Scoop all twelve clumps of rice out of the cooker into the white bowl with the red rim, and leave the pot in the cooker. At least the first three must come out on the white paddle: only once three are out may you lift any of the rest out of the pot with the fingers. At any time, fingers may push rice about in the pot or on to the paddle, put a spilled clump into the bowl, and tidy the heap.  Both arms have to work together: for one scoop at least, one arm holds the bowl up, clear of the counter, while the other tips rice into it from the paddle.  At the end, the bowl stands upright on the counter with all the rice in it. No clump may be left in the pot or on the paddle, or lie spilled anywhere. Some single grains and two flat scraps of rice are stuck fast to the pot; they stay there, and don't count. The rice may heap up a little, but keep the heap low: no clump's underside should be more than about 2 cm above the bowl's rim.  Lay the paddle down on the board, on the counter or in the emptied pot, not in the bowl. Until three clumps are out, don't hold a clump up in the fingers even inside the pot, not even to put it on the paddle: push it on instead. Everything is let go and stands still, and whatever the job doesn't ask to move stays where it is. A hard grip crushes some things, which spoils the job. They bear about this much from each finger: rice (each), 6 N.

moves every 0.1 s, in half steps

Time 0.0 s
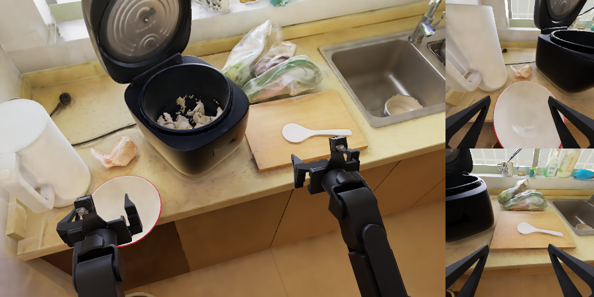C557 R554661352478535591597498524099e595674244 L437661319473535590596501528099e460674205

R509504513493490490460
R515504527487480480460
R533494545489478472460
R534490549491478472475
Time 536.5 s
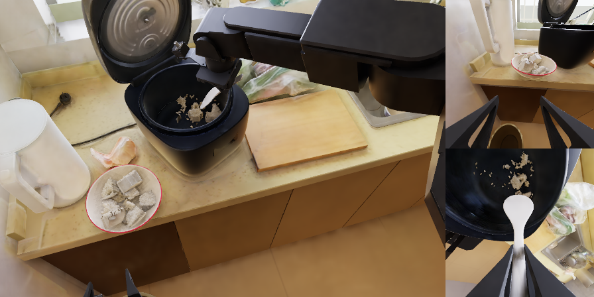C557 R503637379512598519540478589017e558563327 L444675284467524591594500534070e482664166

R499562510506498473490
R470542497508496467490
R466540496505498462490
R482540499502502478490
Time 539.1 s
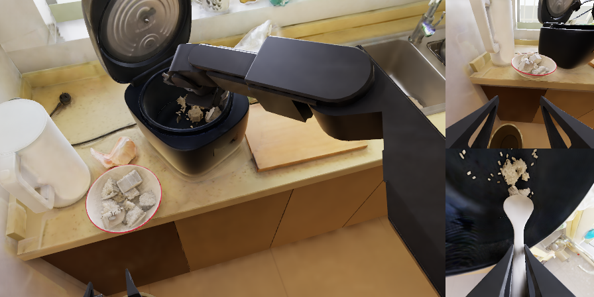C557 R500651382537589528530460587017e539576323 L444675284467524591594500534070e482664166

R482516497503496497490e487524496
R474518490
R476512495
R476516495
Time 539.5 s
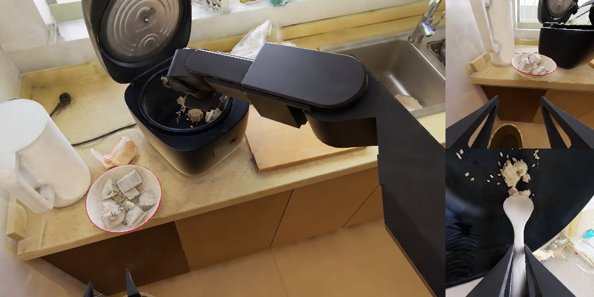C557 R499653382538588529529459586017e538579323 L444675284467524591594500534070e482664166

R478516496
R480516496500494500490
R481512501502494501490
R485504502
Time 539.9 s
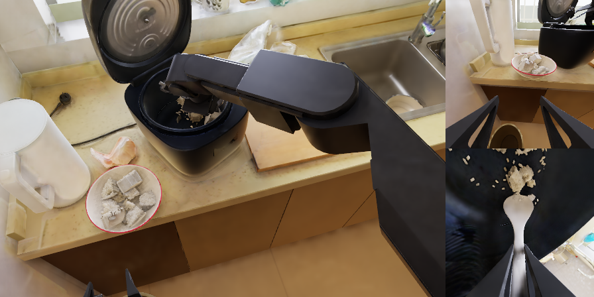C557 R498656382537588529528460587017e536582322 L444675284467524591594500534070e482664166

R480504498501496502490
R476504497501494504490
R478504496500492506490
R478504496500492508490e509506505
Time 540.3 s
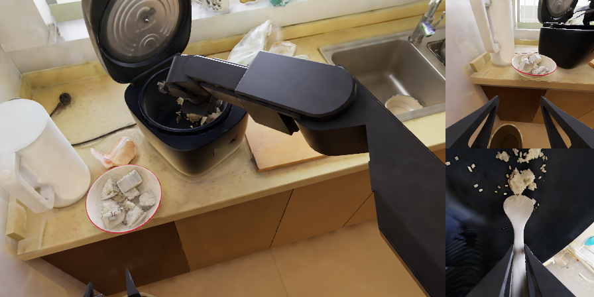C557 R495657382533589531526460588017e536583322 L444675284467524591594500534070e482664166

R481504494499494510490e515506506
R484508491496496513490
R493506496497496510490
R488504497495498509490
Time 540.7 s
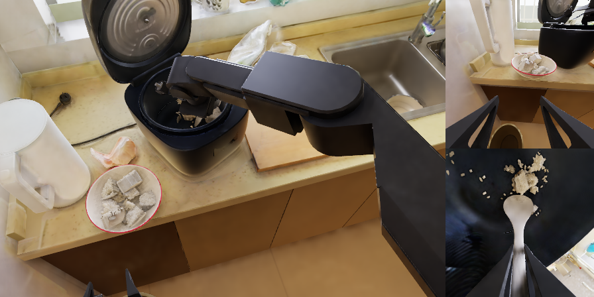C557 R493658382526592531526463589017e539583323 L444675284467524591594500534070e482664166

R483502495495498509490
R485504496497500512490
R484504497497502512490
R488502499495502509490
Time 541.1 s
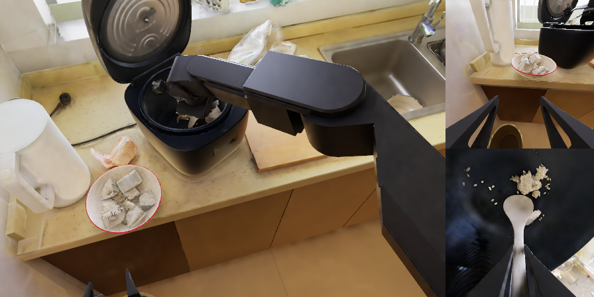C557 R490659381519594528528467590017e539584324 L444675284467524591594500534070e482664166

R485502500495502509490
R483500501495504509490
R485498502498504506490
R485498500
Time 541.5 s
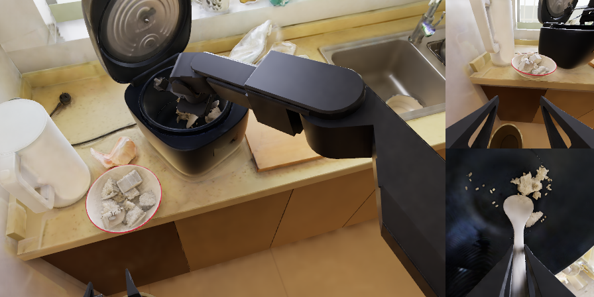C557 R490660381516595525532471590017e539585324 L444675284467524591594500534070e482664166

R483498495
R483498495
R483498495
R487498496
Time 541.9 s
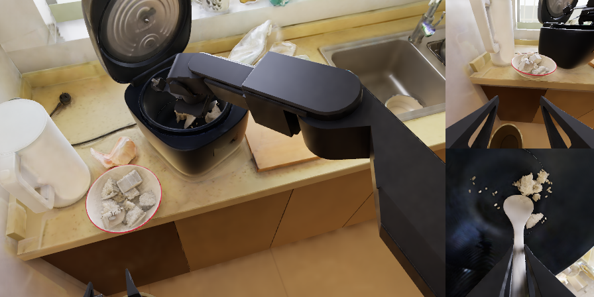C557 R489660381516595525531471590017e538585323 L444675284467524591594500534070e482664166

R494498498
hold
hold
R505502497496510507490
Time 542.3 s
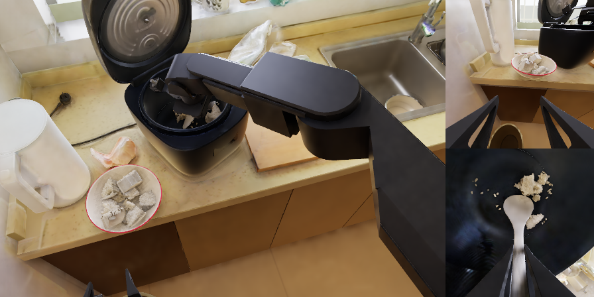C557 R488659381515596525533472590017e538585323 L444675284467524591594500534070e482664166

R510504495494520515490
R514504496495512511490
R518504497492514506490
R510502495490524507490
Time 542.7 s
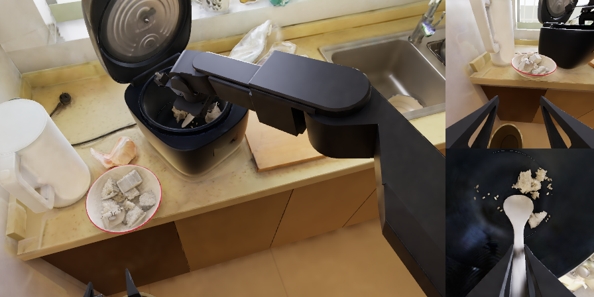C557 R488659379510598519546478586017e542585325 L444675284467524591594500534070e482664166

R504502493489526509490
R506504493489528509490
R505506497490528507490
R502506499492528506490
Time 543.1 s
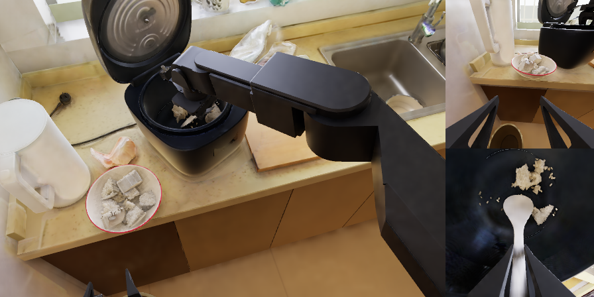C557 R488660378507599511561487578017e542586325 L444675284467524591594500534070e482664166

R500506500494530507490
R488506490493526510490
R490506491494512507490
R497504495
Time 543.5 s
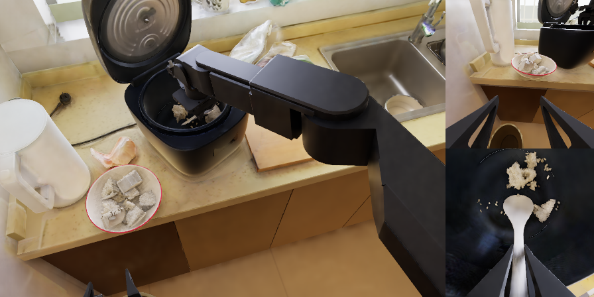C557 R488660378504600506574493567017e542588325 L444675284467524591594500534070e482664166

hold
hold
R497500497
R497500497
R497500497
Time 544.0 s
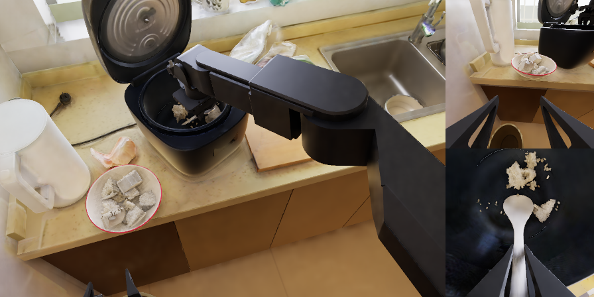C557 R488660378504600506574493567017e541588324 L444675284467524591594500534070e482664166

hold
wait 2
R497504503500504500490
R494510507501506502490
R491516508502506507490
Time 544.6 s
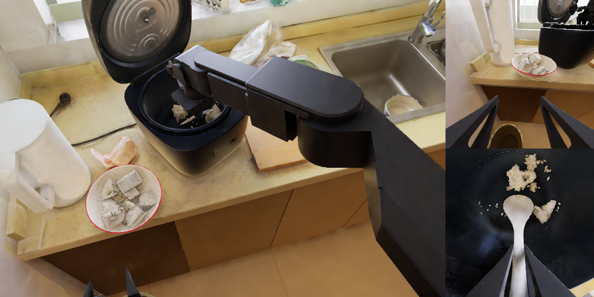C557 R486661378503600506575494565017e540589324 L444675284467524591594500534070e482664166

R498520508504506509490
R501518511504506507490
R500500500500500500490
R500500500500500500490
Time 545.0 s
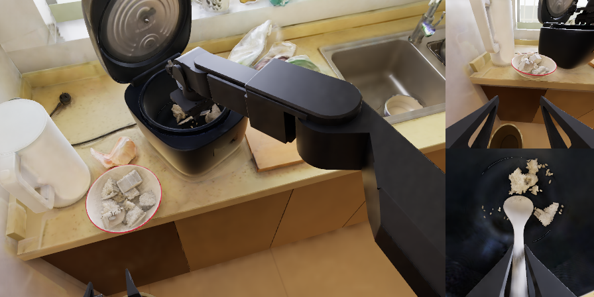C557 R485662379500600507577496564017e540589324 L444675284467524591594500534070e482664166

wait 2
R503496503
R505490504
R505490504
R505490504
R507492506
R510492509
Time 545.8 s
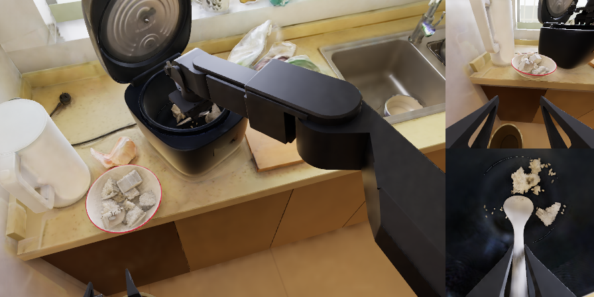C557 R484662378499600507577496564017e540589324 L444675284467524591594500534070e482664166

R510492509
R511492512
R510494509
R508494509
R505494506
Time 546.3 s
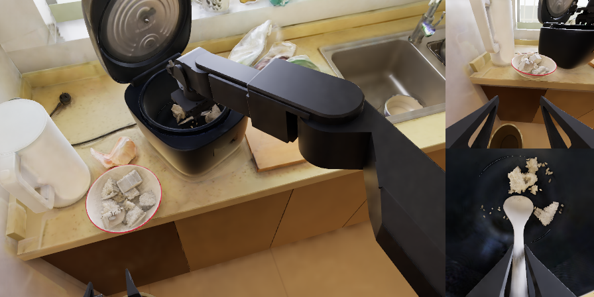C557 R486662379499600507577496564017e541589324 L444675284467524591594500534070e482664166

R501494504
R499494502
R499494502
R499496502
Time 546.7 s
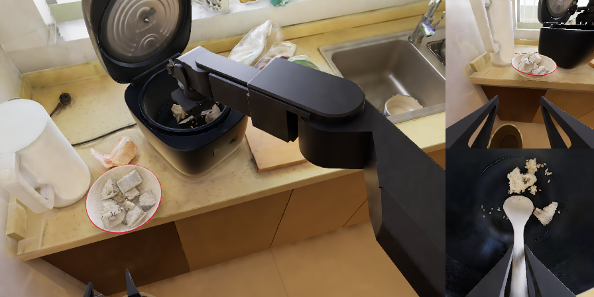C557 R486662379499600507577496564017e541589324 L444675284467524591594500534070e482664166

hold
hold
R501502502505502506490
R503508505508502509490
R504508509506500508490
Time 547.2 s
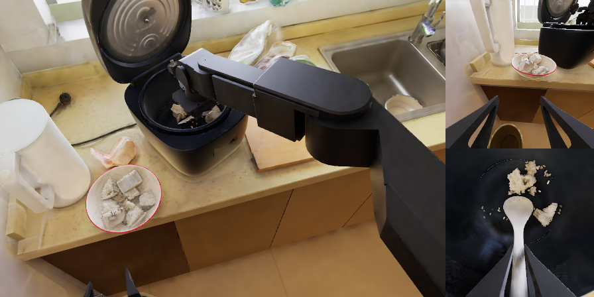C557 R486662379497600509577497564017e544589325 L444675284467524591594500534070e482664166

R500500500500500500490
R500500500500500500490
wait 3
R496498499499508504490
R492498491496514507490
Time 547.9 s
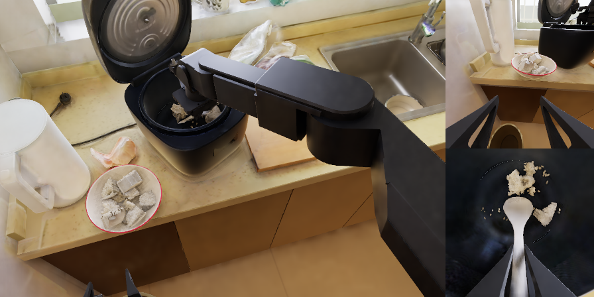C557 R486661379495599509580498561017e544589326 L444675284467524591594500534070e482664166

R489496488495514509490
R491498489495512509490
R487500486493512508490
R484502485493512508490
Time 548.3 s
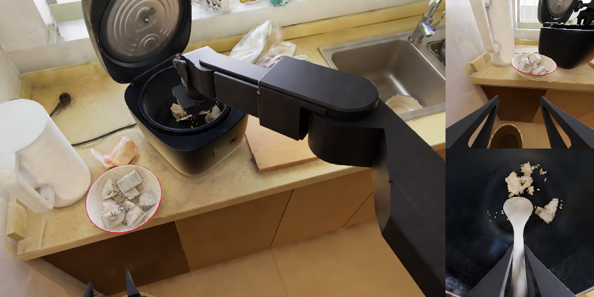C557 R485660378491599507586504551017e546589326 L444675284467524591594500534070e482664166

R482506482491514510490
R482508482493510508490
R480510482493510508490
R479512479491512510490
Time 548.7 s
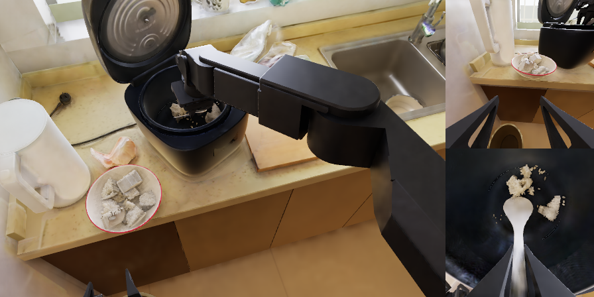C557 R483658378485599505590511542017e546589326 L444675284467524591594500534070e482664166

R478514477489514509490
R481518478492508506490
R479520479490508505490
R475520478487512509490
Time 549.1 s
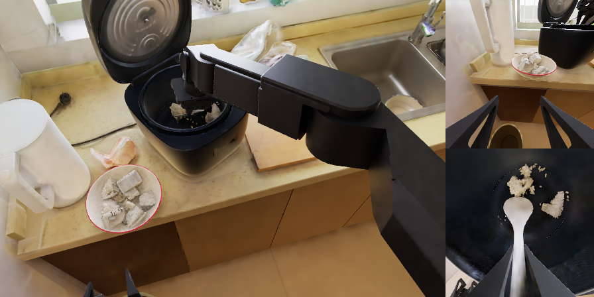C557 R481657377480598503593518533017e546590326 L444675284467524591594500534070e482664166

R469520478487514509490
R475522478490508505490
R478524481493510504490
R476526481492512506490
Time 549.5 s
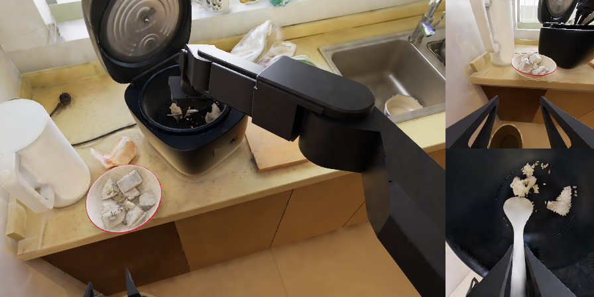C557 R478657377476597501594523524017e544590325 L444675284467524591594500534070e482664166

R475528478491514508490
R475528478494512507490
R481524478495504503490
R484522477494498500490
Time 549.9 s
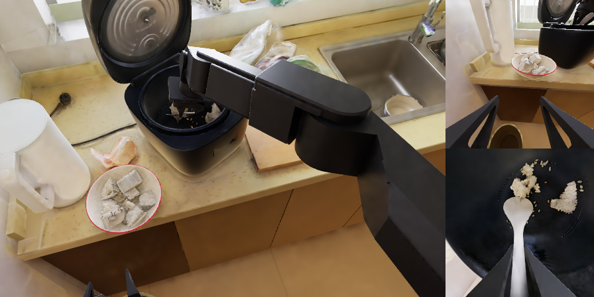C557 R477658377473596502595527516017e544592325 L444675284467524591594500534070e482664166

R485520479496496501490
R487520480
R487520480
R489522480
R489518482
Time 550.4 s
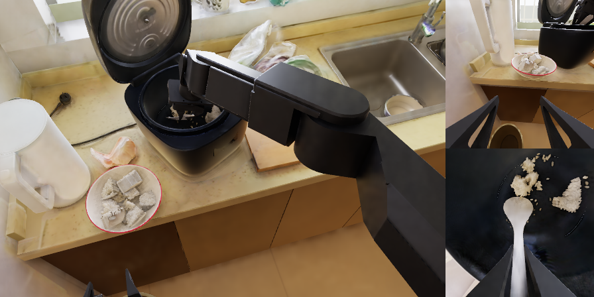C557 R476660375473596501595527516017e544593325 L444675284467524591594500534070e482664166

R491510487
R495500496
hold
hold
R498504501502500501490
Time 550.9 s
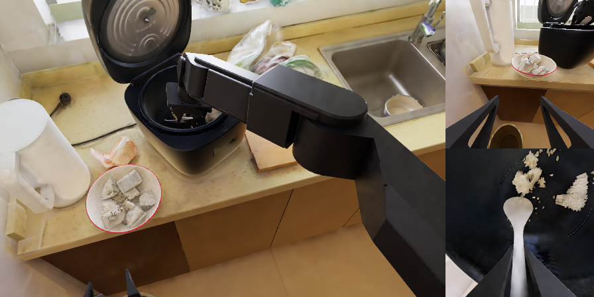C557 R475661375472596501595527516017e543594325 L444675284467524591594500534070e482664166

R499512504504502501490
R498520506506502500490
R501524504506502500490
R499520504506502500490
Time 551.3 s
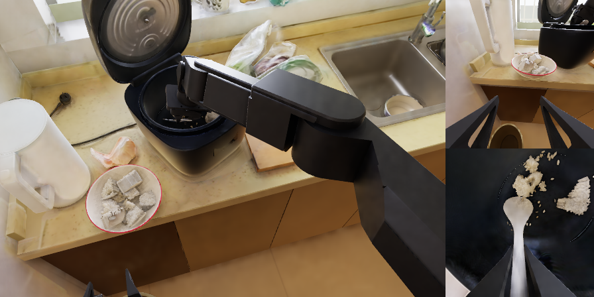C557 R474663375471596505595528516017e543595325 L444675284467524591594500534070e482664166

R501514504508502500490
R500500500500500500490
R500500500500500500490
R504498507
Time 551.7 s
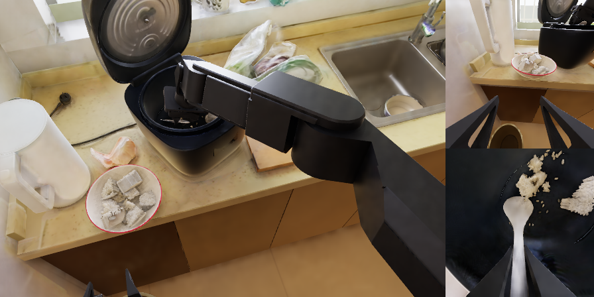C557 R473663375470595506594529517017e543596324 L444675284467524591594500534070e482664166

R503498505
R503498503
R501498502
R510490503500492492490
R516482501498484485490
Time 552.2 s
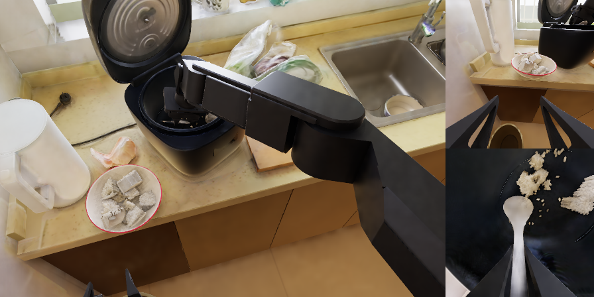C557 R473663374472596503594527520017e543595324 L444675284467524591594500534070e482664166

R526480503504478478490
R531482509511476478490
R534482512514472481490
R539482516513468483490
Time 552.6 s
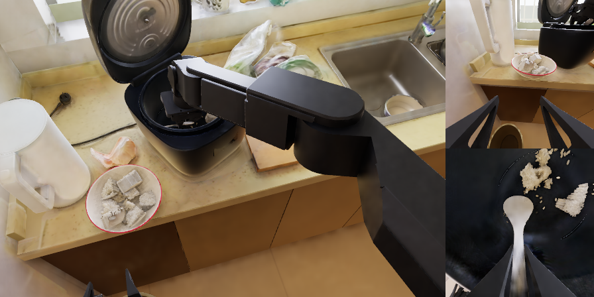C557 R476662372483598502592515537017e542592324 L444675284467524591594500534070e482664166

R550486527513472483490
R549486533511478484490
R536486525508482488490
R530484527509488492490
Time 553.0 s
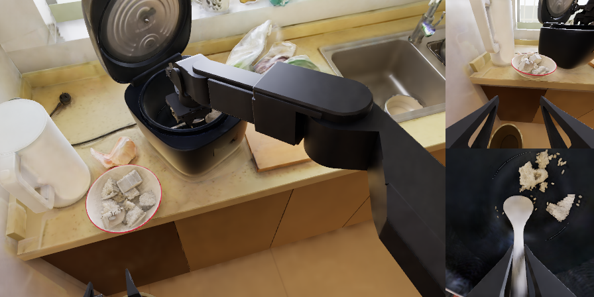C557 R481662373491600504583505556017e544590325 L444675284467524591594500534070e482664166

R533486530506492493490
R537486531506492493490
R534486533509492492490
R538486534509494492490
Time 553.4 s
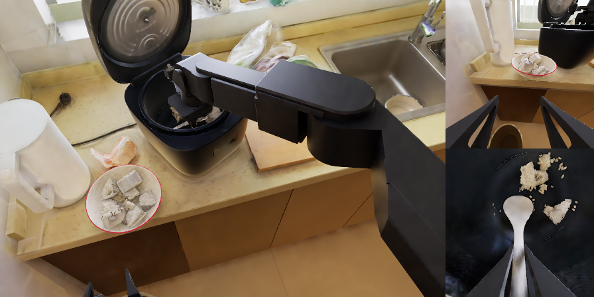C557 R483662374493600505577502563017e545590326 L444675284467524591594500534070e482664166

R533486530506498495490
R527486529505502497490
R524486526505504497490
R521484523505504497490
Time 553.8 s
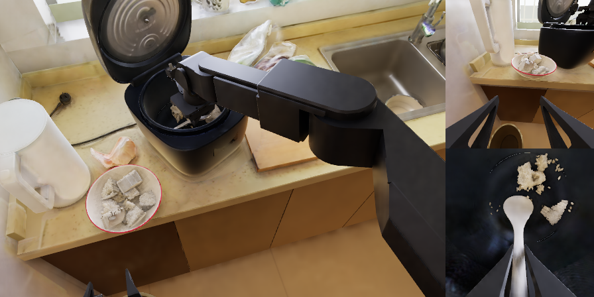C557 R484662375494600505576502564017e546589326 L444675284467524591594500534070e482664166

R521484523505504497490
R521486523505504497490
R518488518
R512494510
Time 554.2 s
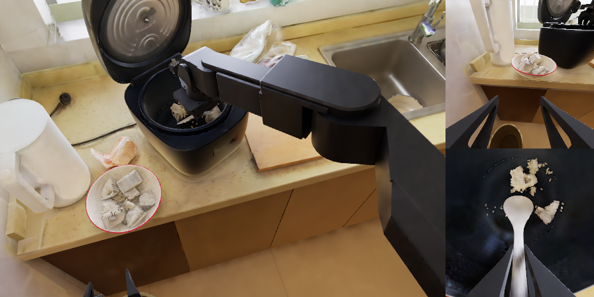C557 R487661378495600507577500563017e546588326 L444675284467524591594500534070e482664166

R503498503
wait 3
R498500501
R494502505
R494504505503500503490
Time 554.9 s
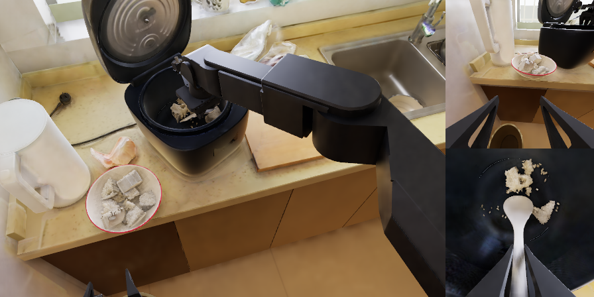C557 R488660379495600508578499562017e547588326 L444675284467524591594500534070e482664166

R489504501
R488508497503496503490
R490508497503498503490
R490510497503498505490
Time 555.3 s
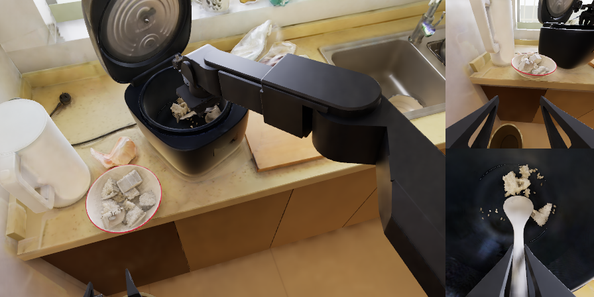C557 R488660380494599510579498562017e547588326 L444675284467524591594500534070e482664166

R500500500500500500490
R500500500
hold
hold
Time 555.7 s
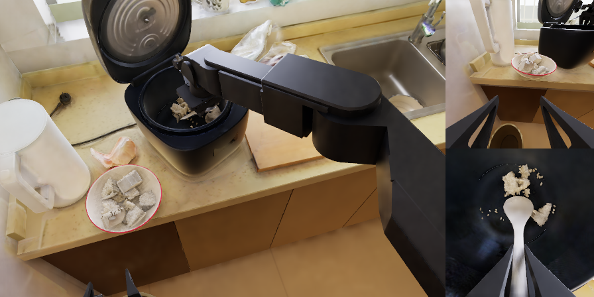C557 R488660381495599510579498562017e547588326 L444675284467524591594500534070e482664166

R496500499
R496500499
R496500499
R494500500
R496500501
R494500498
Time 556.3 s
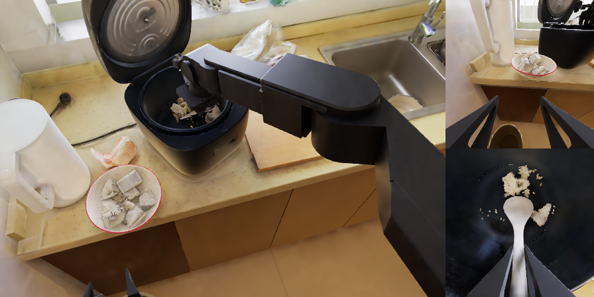C557 R488660381495599510579498562016e546588326 L444675284467524591594500534070e482664166

R492502493501504504490
R487502488500510506490
R491504487498508506490
R489504486496508507490
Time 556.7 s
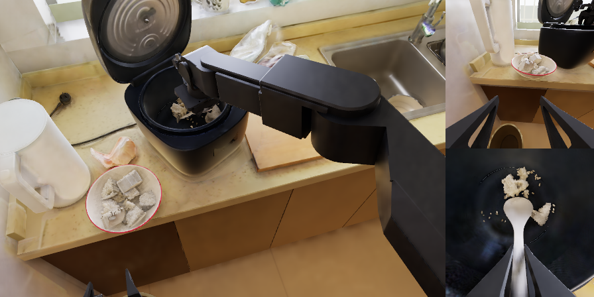C557 R487660380494599512582498556016e546588326 L444675284467524591594500534070e482664166

R488506484493512508490
R489508486494508507490
R487508486494508507490
R484510483493512508490
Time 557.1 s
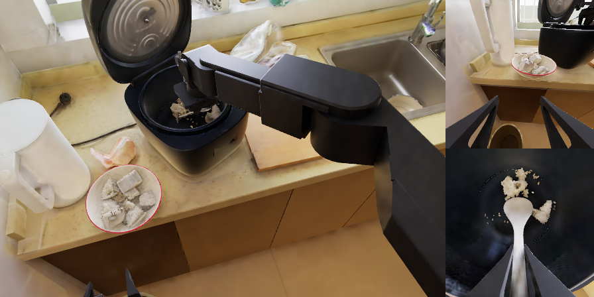C557 R486659380492599511586501550016e546588326 L444675284467524591594500534070e482664166

R484510483496508507490
R481512480496506507490
R478512477493508508490
R479512477494506507490
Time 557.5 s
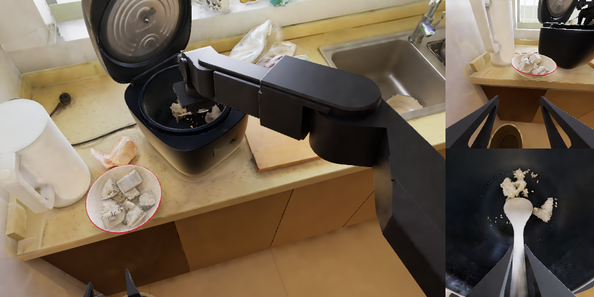C557 R485659379490599511591505542016e546589326 L444675284467524591594500534070e482664166

R476512474494506507490
R472512473491508508490
R474512476492504506490
R474514476494506507490
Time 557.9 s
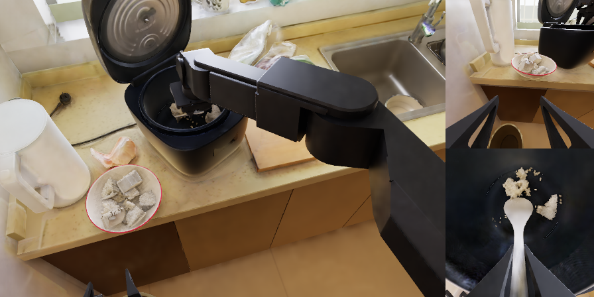C557 R482659378488599510593508536016e545589326 L444675284467524591594500534070e482664166

R476516476493510508490
R479516477493506508490
R479514479492508506490
R475514478490510505490
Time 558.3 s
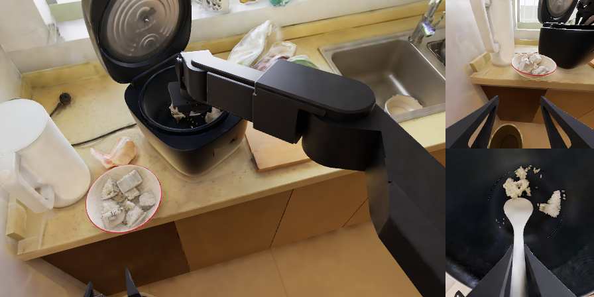C557 R480659377485598510595512528016e545590326 L444675284467524591594500534070e482664166

R478514477492506506490
R487516482493502504490
R494516486495498503490
R496516486495498503490
R496516486495498503490
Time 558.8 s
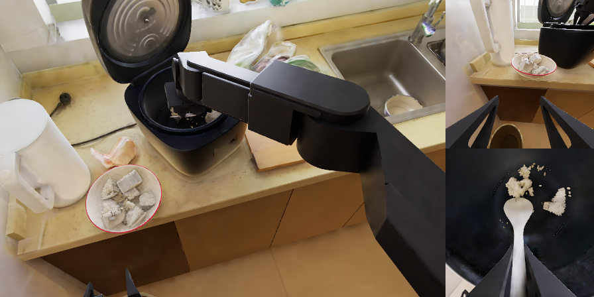C557 R478659376484598509596514526016e543590325 L444675284467524591594500534070e482664166

R500500500500500500490
R500500500
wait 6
R513500498508480494490
R530500496515462485490
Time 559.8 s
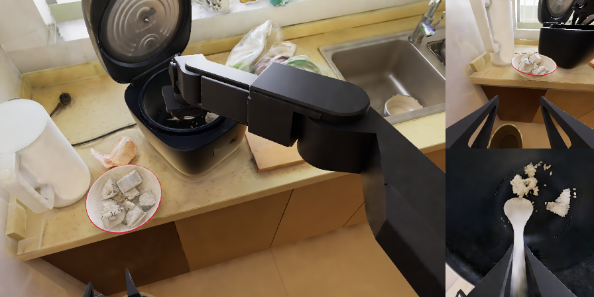C557 R477660374485598510593511535016e544590325 L444675284467524591594500534070e482664166

R550496506516454480490
R563486527515456477490
R557478533515458477490
R551478533515458475490
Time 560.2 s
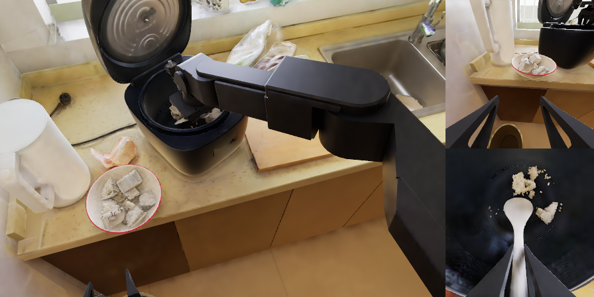C557 R485659376495598516575493565016e549587327 L444675284467524591594500534070e482664166

R550484535516458473490
R551484540516460473490
R550486544517464471490
R550486550517466471490
